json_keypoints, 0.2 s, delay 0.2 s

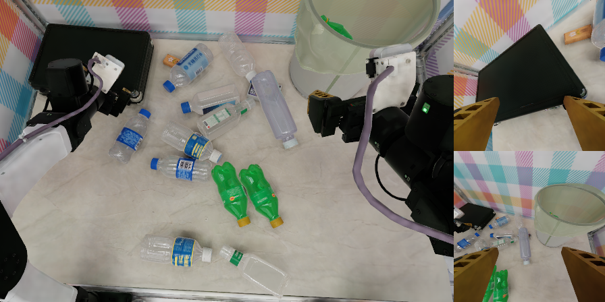R 399 -188 339, 83 25 -49, 29 -96 0, 93. L 532 322 104, 78 7 -62, -30 -83 -47, 92. Camera 157 -6 753, 30 1 -95, 5 -100 0
{"right": {"points": [298.6, -218.2, 398.4, 382.4, -134.3, 339.1, 414.7, -242.2, 339.1]}, "left": {"points": [438.3, 312.8, 178.6, 515.1, 275.1, 77.5, 548.3, 368.4, 130.1]}}

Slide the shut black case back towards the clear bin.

{"right": {"points": [298.4, -218.2, 398.6, 382.1, -134.2, 339.4, 414.6, -242.4, 339.4]}, "left": {"points": [397.9, 294.2, 202.4, 469.3, 255.7, 99.3, 501.0, 347.7, 141.4]}}
